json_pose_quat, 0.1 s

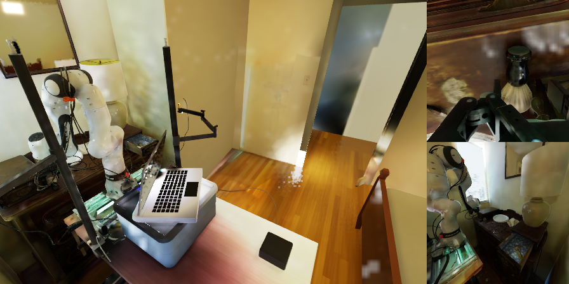R 369 218 65, 31 0 -95, 14 99 4, 55. Camera -1014 479 856, 49 -73 -47, -83 -55 0
{"arm": {"position": [0.369, 0.218, 0.065], "rotation": [0.154, 0.071, 0.985, 0.010], "gripper": 0.055}}

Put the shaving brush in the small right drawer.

{"arm": {"position": [0.378, 0.218, 0.036], "rotation": [0.147, 0.065, 0.987, 0.017], "gripper": 0.054}}
